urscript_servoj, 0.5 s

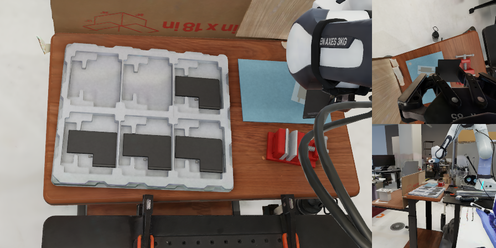R joints -10 18 -11 -127 -16 145 -79, 511 -231 124, -5 -21 -98, -95 32 -2, 44. Camera 148 200 851, 38 -19 -91, -9 -98 16
servoj([-0.1830, 0.3139, -0.1869, -2.2113, -0.2772, 2.5315, -1.3760])
rq_move(126)

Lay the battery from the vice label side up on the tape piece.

servoj([-0.6134, 0.5867, 0.0909, -1.9082, 0.3225, 2.4514, -1.9958])
rq_move(245)
